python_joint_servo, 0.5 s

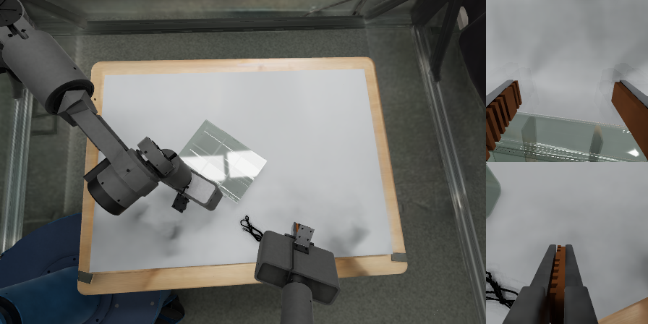R joints -145 -69 69 -102 46 7, 517 -98 101, 44 43 -79, 70 -72 0, 0. L joints -30 91 -73 -72 79 72, 364 73 34, 7 -9 -99, -54 84 -12, 58. Camera 389 -33 727, 15 18 -97, 89 -45 5
right.servo_j([-2.524, -1.204, 1.211, -1.779, 0.796, 0.114])
right.gripper.move(0.000)
left.servo_j([-0.517, 1.591, -1.273, -1.256, 1.383, 1.261])
left.gripper.move(0.058)

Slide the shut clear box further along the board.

right.servo_j([-2.511, -1.171, 1.249, -1.785, 0.812, 0.133])
left.servo_j([-0.522, 1.665, -1.163, -1.267, 1.383, 1.322])
